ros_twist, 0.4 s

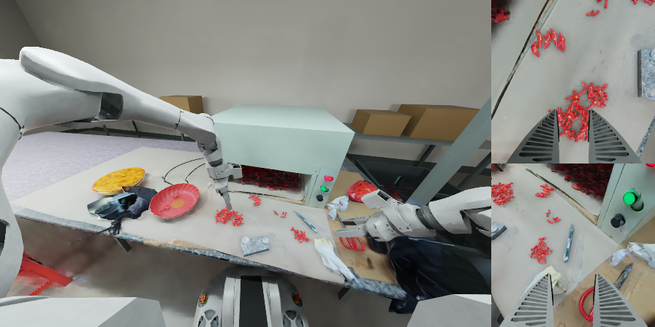R 225 -359 98, 46 33 -82, 58 -82 0, 72. L 374 107 82, 4 -14 -99, -97 -24 0, 52. Base. Camera -119 25 594, 87 0 -50, 0 -100 0

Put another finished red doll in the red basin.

right_twist: {linear: {x: 0.000, y: 0.000, z: 0.000}, angular: {x: 0.00, y: 0.00, z: 0.00}}
right_gripper: {position: 0.072}
left_twist: {linear: {x: 0.010, y: -0.012, z: -0.044}, angular: {x: 0.02, y: 0.00, z: 0.02}}
left_gripper: {position: 0.054}
cmd_vel: {linear: {x: 0.000, y: 0.000}, angular: {z: 0.000}}
